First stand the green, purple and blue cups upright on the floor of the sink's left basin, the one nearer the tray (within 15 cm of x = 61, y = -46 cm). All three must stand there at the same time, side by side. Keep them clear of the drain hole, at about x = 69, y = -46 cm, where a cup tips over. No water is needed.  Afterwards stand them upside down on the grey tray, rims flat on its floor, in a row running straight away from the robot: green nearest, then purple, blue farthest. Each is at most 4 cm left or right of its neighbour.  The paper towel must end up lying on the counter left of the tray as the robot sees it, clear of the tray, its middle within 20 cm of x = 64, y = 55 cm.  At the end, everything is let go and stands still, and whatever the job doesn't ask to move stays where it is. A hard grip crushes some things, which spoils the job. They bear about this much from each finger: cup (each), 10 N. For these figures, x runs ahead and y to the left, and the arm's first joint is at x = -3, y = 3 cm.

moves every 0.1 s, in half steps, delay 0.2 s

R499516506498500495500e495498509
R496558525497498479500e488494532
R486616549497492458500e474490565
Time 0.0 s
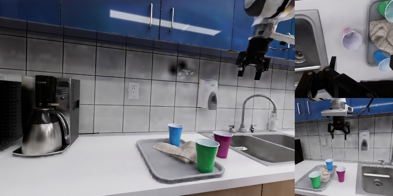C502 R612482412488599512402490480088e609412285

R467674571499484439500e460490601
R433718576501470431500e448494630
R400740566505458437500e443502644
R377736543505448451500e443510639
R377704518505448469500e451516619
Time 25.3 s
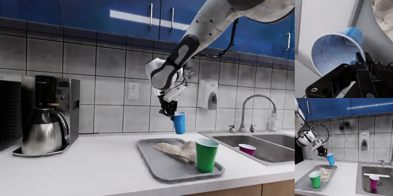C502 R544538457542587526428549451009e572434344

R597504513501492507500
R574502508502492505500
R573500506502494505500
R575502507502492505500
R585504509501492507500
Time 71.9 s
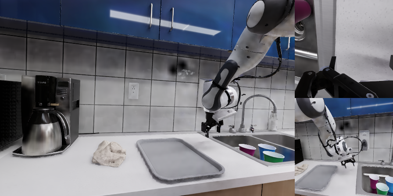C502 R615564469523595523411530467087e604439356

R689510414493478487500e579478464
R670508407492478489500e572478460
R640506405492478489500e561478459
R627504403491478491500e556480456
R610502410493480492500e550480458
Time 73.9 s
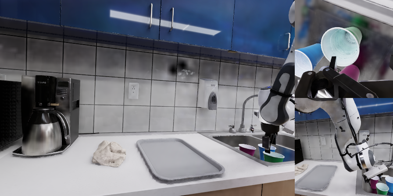C502 R671570441529593520423536447087e627435346

R509524509500500500460
R517548515500500500460
R527574522500500500460
R537594534501502498460
R538590539503502499469
R537580543504502497479
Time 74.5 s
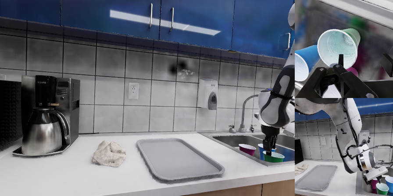C502 R672576440529594519423534446056e629438349

R528554539504502497463
R521532533504502497473
R515516528504502497475
R513508522504502497483
R511508519504502497493
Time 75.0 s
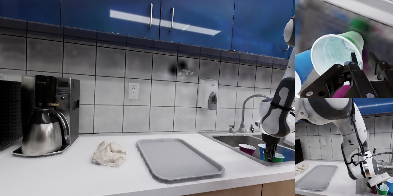C502 R676585443528594519423534446017e632445354

R510510516
R509510513
R506510510
R504506506
R500502504
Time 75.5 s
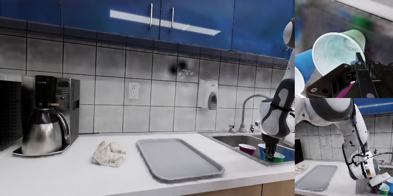C502 R677586445529594520423535447009e632447355

hold
hold
R501496498503500495500
R504496500505500489500
R504498500509500487500
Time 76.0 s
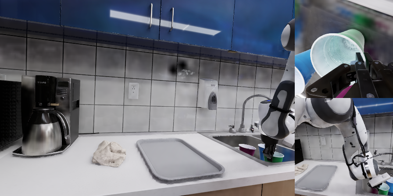C502 R678586446531593521423537448009e629448357

R501500498510502485500
R496502496510502485500
R496502491509502487500
R494500490507502490500
R496500487505502494500
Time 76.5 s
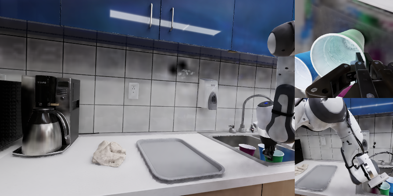C502 R678585448540587528428549451009e621450362

R498494486503502495500
R502490483502502496500
R502472483
R500454482
R496422480497502505500
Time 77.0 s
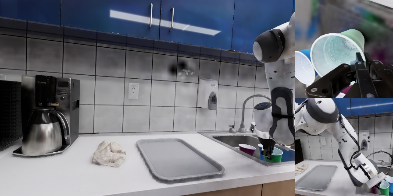C502 R678584449544585530430553452009e614450363

R497394476494502508500
R497408471492502507500
R497432467494502508500
R491466464492502507500
R487492464492502507500
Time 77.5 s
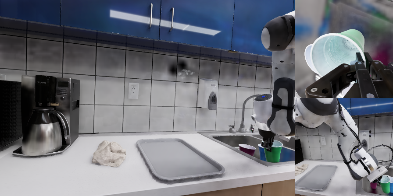C502 R680570450544584531430554453009e617443358

R485504468492502507500
R488502471493502505500
R492496476494500504500
R497490483
R500490491
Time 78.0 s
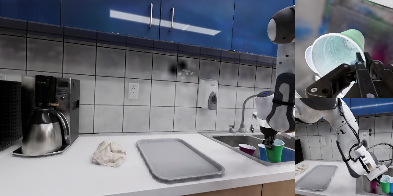C502 R678571447541587528428550452009e619439354

R502494496
hold
R501504503
R500506504
R500506504
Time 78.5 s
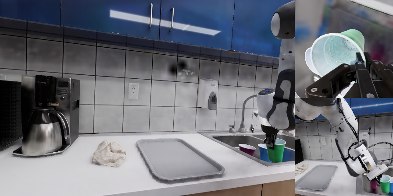C502 R678569446541587528428550451009e618436352

R502504505
R503504504
R503504504
R503504504
R503504504
R472482493
R445458481499500502500
R410428466498500504500
R384404450497502505500
R382402441499504506500
R388410437499504506500
R399424433499504506500
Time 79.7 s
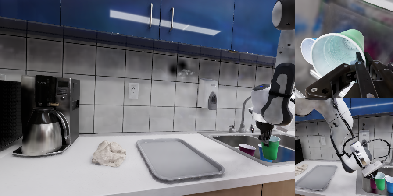C502 R663559443539588528428548449009e614430345

R426446443497504505500
R427458445497504505500
R423464448499504506500
R412466449499504506500
R426470456
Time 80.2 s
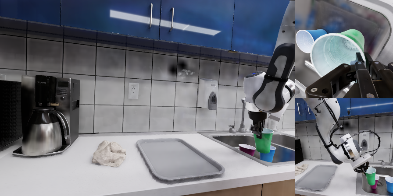C502 R649551436536589526427545449009e609421333

R422472454
R419476452500504504500
R411480451500504504500
R428482457
R426482456500504504500
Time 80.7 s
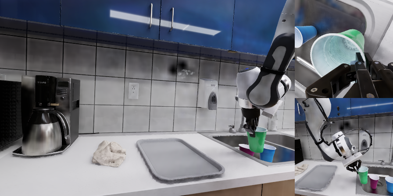C502 R634549430534591525426542448009e606417326

R422482454500504504500
R413482451500504504500
R427482459
R425482458500504504500
R423482457500504504500
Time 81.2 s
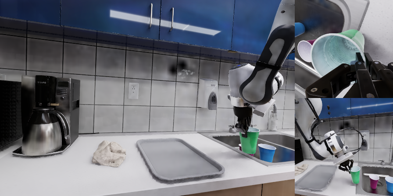C502 R621548425532592524425540447009e604415321

R414482452500504504500
R429482458501504503500
R428482457503504504500
R425482458502504505500
R416482453502506505500
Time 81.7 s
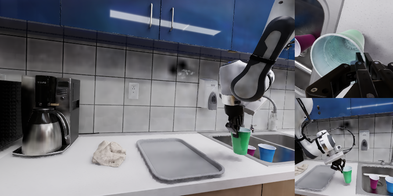C502 R606547419530593522424537447009e601413315

R432482461501504503500
R429482460501504503500
R427482459501504503500
R417484456502504505500
R432484461503504504500
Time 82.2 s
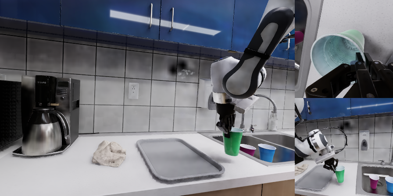C502 R594546413527594521423535446009e599413311

R430486460503504504500
R429486460501506503500
R419486457500506504500
R433486464501504503500
R433486464503504504500
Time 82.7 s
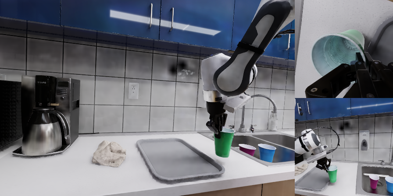C502 R577546407525595520422532446009e597412307

R431486463503504504500
R421486458502504505500
R435486465501504503500
R433490464501504503500
R429492467501506503500
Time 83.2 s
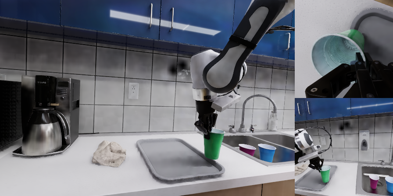C502 R564545400522596519421529445009e595412305

R420496464502506505500
R437494475501506503500
R456520485
R473546495
R485552504
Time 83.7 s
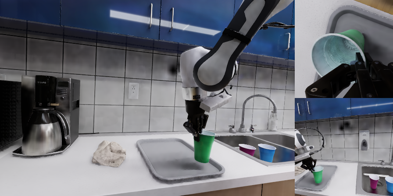C502 R553546395520596519421527446009e593412305

R488550510
R487532516505502503525
R488514519507500504525
R492504521507500504522
R494498521508500502513
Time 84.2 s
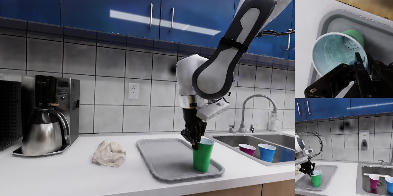C502 R552554392521596516420526446026e591413310

R496496521508500502500
R496498521508500502500
R496500516
R499502511
R501502507
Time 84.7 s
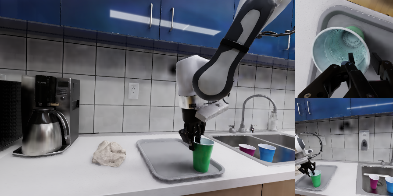C502 R551553394521596519420528447034e591413311

hold
hold
hold
R494476495
R488452487
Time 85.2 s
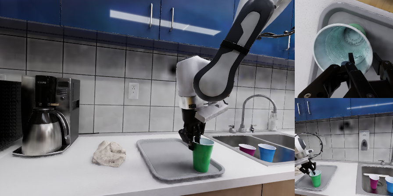C502 R551554395520596519420528447034e591413310

R481420479
R477394466
R474378458
R475374452
R485408454
R493444461494498499500
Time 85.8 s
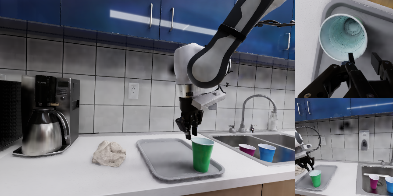C502 R547539395520596521419528449034e593412302

R499476466492498498500
R502494470492498498500
R499498470492498498500
R499498470492498498500
R499498475494498499500
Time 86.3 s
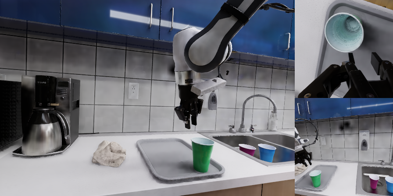C502 R546532393520596522419529449034e595411295

R500494482
R501494489
R503496495
R504498497
hold
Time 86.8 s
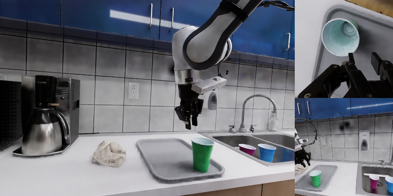C502 R545532390520596519420528447034e596411294

hold
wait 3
R500502509e497500510
R504504531498498504500e492500525
R515510568497494505500e486502549
R530516614496490507500e481504582
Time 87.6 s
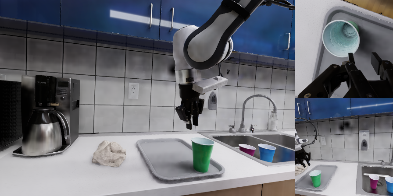C502 R546531390520596519420528447034e596411296

R550528662495486509500e478510619
R576544700495484509500e481518654
R611560728498482508500e488530680
R587556678500486504500e489528647
R613568685502484501500e500540655
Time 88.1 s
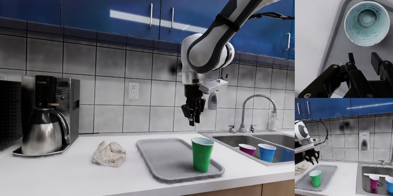C502 R558533412514597519423522440034e595413306

R646576690504482500500e522554661
R616560652504484500500e521546627
R662574662506484496500e540560639
R701588662508482493500e556574642
R659572629508484493500e548564614
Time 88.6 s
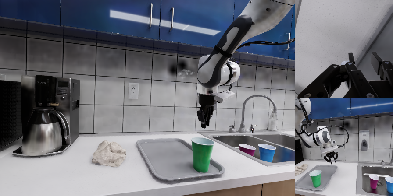C502 R586544442511597521429522434034e599419330

R702588624508484488500e564578617
R724598611509482487500e575588614
R671578588508484488500e559572588
R695586576507484486500e569582584
R695590562505484485500e573586577
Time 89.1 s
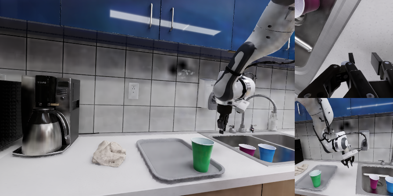C502 R624556458514596525435528429034e609429345

R698588551505482482500e575588569
R681582540504484484500e570582560
R631566533505488487500e553568547
R572546530505492491500e532550534
R530528529504492493500
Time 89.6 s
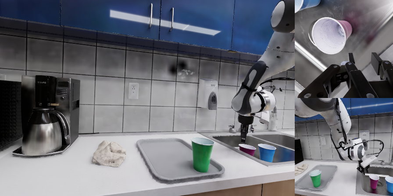C502 R654567462519594527442533425034e619438353

R510518525503494495500
R507514521504494496500
R505516516502496496500
R506518514502496496500
R507516513
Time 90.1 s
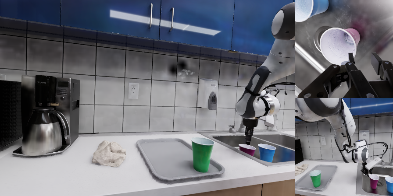C502 R657569463520594528444534425034e622442355

R506514510
R505508507
R505502503
R504498500
R504494497
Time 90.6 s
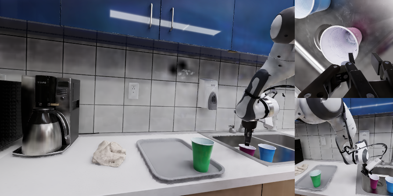C502 R657571466521594529446535424034e622444357

R504496496
R503496495
R500496496
R498496495
R497496496
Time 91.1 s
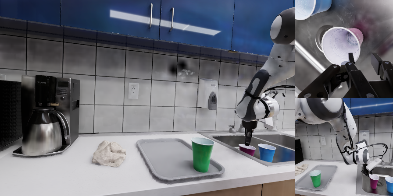C502 R658571466521593529445535424034e623445358

R497498496
R497498496
R504520506
R508544515
R516570526
R523592539
R524590541
R521582542
R516556535503500499475
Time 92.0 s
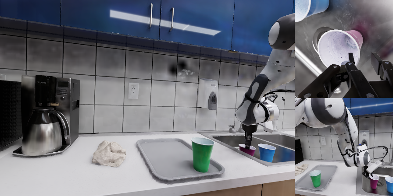C502 R660581467521594528445535424034e624450361

R512532529503500499475
R509516522503500499478
R507508517503500499488
R505508512
R504510509
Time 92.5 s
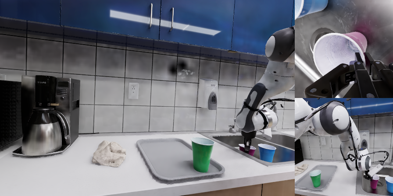C502 R661585470521594529445535424009e625456364

R503512508
R504510506
R502506505
hold
hold
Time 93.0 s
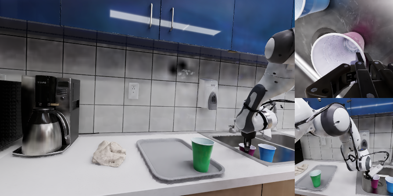C502 R662587471521593529445536425009e625457365

hold
R500498500504500497500
R502498501508500493500
R502498501512500490500
R498502499513500488500
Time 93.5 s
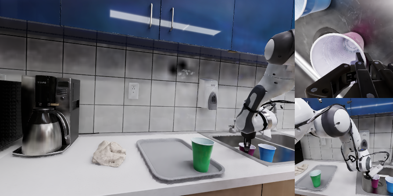C502 R662586473522592531445538425009e624458365

R494502495514500489500
R493500492515500488500
R495498488512500490500
R494496486508500493500
R496490487504500496500
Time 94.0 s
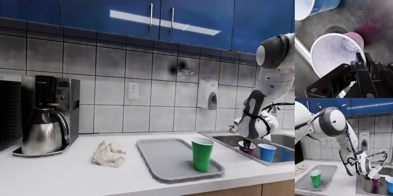C502 R663587474529587540449550430009e619460368

R498484486504500496500
R501464485
R499448484
R496414482497502501500
R496382478
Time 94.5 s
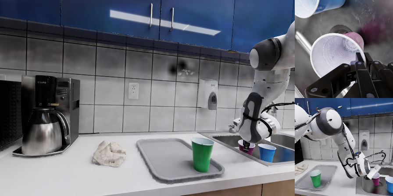C502 R663584475531584544451554431009e615458368

R495358470491502504500
R491348464488502505500
R489346461487500507500
R488350458486498506500
R486398457488496505500
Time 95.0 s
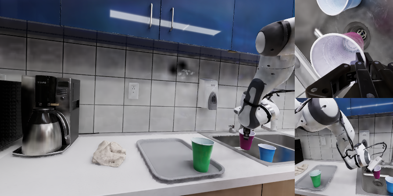C502 R664561478532584544449555433009e615447361

R483444458489496504500
R482484460491498504500
R482506464491498504500
R484510470491498504500
R487504473491498504500
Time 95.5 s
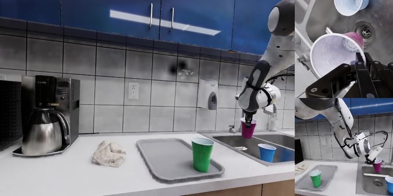C502 R664548476531585543449553432009e617437353

R490498479494498504500
R495492484
R496490489
R499496493
hold
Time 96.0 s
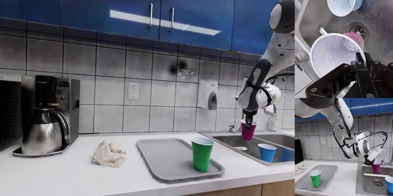C502 R662548473529586541450550430009e617436352

hold
R501504503
R502502505
R502502505
R502502505
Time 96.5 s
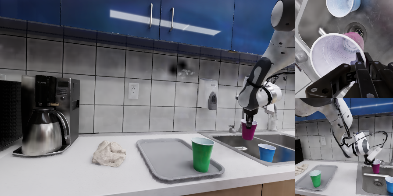C502 R662548472529587540449550430009e616435351

R502502505
R502502505
R502502505
R473500495499502502500
R445500484498506504500
R433498477496506503500
R415494464496508503500
R413488454495510502500
R413484445495512502500
R438482451496510500500
R438482449496510498500
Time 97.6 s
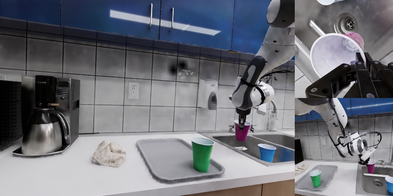C502 R647549469526589538445546430009e611433350

R438484446496510498500
R428486443496512500500
R441486452496510498500
R437484452496510498500
R435482451496510498500
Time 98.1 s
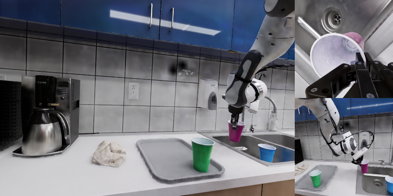C502 R631549463526590534441543431009e605428345

R428484448496510498500
R444484456496508498500
R442484455496510498500
R440484454496510498500
R429484451498510499500
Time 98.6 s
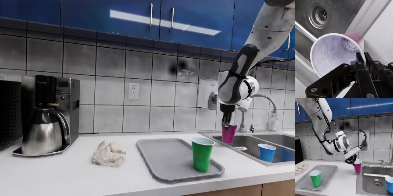C502 R619548458525592531438540432009e601425341

R443484458498508499500
R439484456498510499500
R436484454498510499500
R426484451498510499500
R440486459498508499500
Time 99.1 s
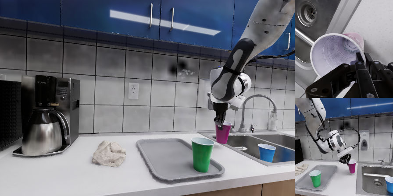C502 R606547452525593527434537434009e597423337

R438486458498510499500
R437486457498510499500
R427486454498512499500
R439486460498510499500
R437486461498510499500
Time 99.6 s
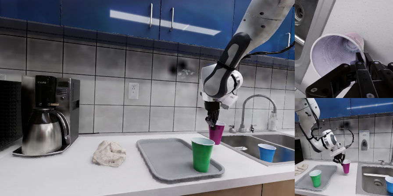C502 R590546445524594524431534436009e594421333

R436486459497510501500
R426486456499512502500
R439488460499510502500
R436488459499512502500
R432488457496512503500
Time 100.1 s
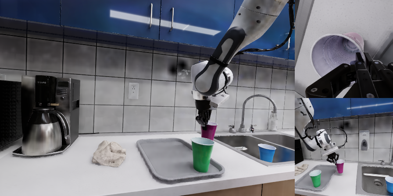C502 R578546440524595522429532437009e591420331

R424488455496512503500
R440488463499510502500
R437488466499512502500
R435488465499512502500
R423488461496514503500
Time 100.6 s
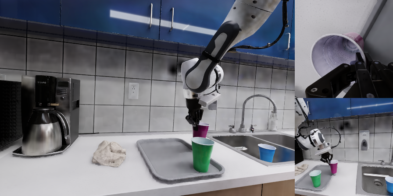C502 R563545433522596518426529439009e588419329

R438488471497512501500
R436490472497512501500
R432496475499512502500
R422500472499514502500
R437526477498512499500
